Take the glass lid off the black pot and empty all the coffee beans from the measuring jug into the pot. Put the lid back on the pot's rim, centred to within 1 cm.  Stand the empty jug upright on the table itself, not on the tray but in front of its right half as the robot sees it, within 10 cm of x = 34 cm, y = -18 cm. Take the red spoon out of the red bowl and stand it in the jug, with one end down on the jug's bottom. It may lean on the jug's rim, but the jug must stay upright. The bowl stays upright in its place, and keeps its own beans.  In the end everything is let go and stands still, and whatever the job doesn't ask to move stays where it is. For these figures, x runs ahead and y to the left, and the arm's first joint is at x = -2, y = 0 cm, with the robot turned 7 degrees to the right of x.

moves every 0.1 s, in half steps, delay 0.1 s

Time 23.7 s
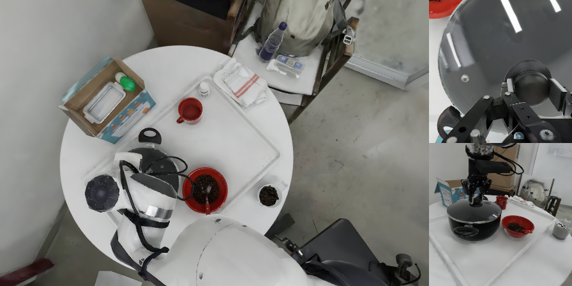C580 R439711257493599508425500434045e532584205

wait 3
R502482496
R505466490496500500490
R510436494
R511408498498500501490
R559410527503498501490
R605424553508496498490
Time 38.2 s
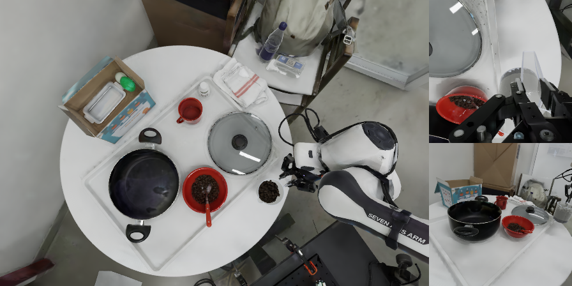C580 R553706260469592477562501422025e617575192

R353446536501480494490
R343464550501482494490
R338470562501482494490
R343476568505484492490
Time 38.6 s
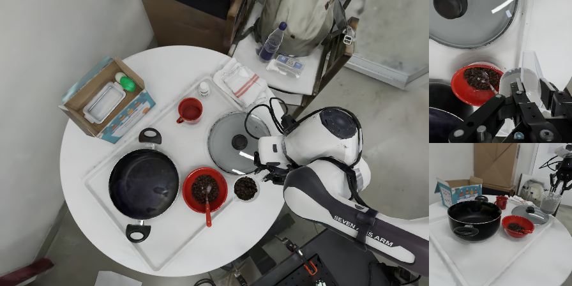C580 R531697264476594477571501429025e605572197

R344480575506484491490
R347486575510482489490
R348492577512482488490
R346496578515482486490
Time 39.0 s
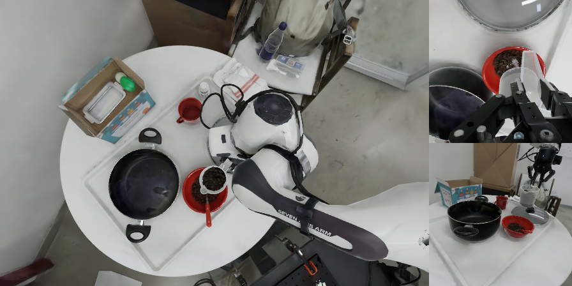C580 R505693272483597482578502437025e589574207

R345498581516484483490
R344500582517484482490
R345502583519484481490
R359506580519484481490
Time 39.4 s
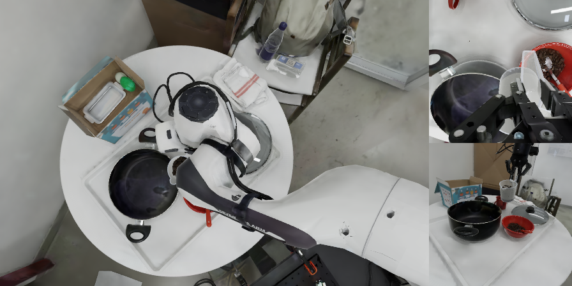C580 R480690280492599492584503446025e570579214

R373512576517486482490
R409516565511492487490
R440520555505496490490
R476524545501500494490
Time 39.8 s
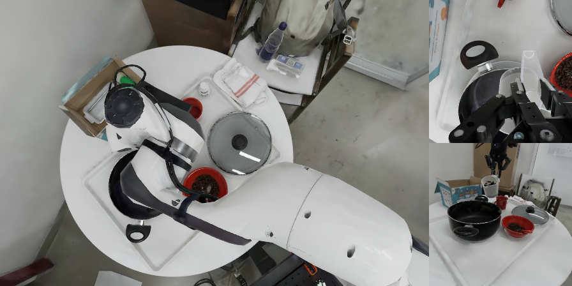C580 R459687286499600503589502454025e552587216

R500526538
R513524529498504497490
R517522525495502496490
R514520519495502496490
